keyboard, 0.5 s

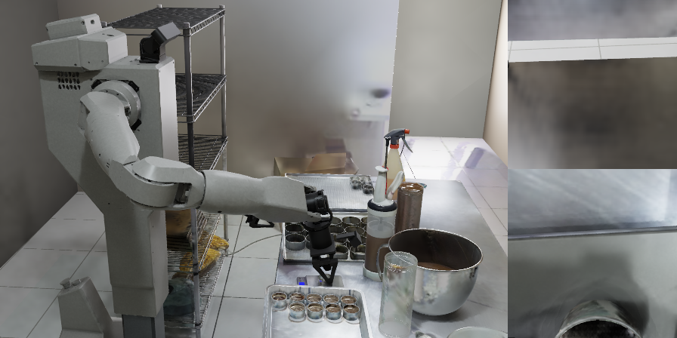R 203 818 1412, 23 97 -1, -8 1 -100, 65. L 70 942 2017, 91 38 -16, -17 -1 -99, 89. Camera 873, 0 34 94, 100 0 0

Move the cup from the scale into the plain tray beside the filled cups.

R> d1 f4
